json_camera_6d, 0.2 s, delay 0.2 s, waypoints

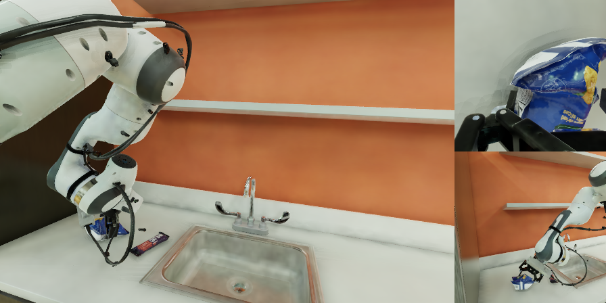R -445 275 817, -44 73 52, -51 -68 52, 88. Camera 454, 5 -99 -15
{"arm": {"position": [-0.445, 0.275, 0.817], "rotation": [-0.737, 0.038, -0.674, -0.511, -0.684, 0.520], "gripper": 0.088}}

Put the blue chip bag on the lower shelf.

{"arm": {"position": [-0.444, 0.283, 0.820], "rotation": [-0.735, 0.060, -0.676, -0.523, -0.685, 0.507], "gripper": 0.088}}
